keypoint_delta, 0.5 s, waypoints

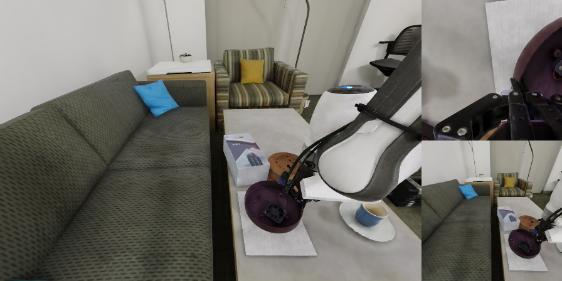R 256 445 314, 2 100 1, -99 2 16, 4. Camera 547, -2 55 83, 100 3 0

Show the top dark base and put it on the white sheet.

R522543503480502502489499502
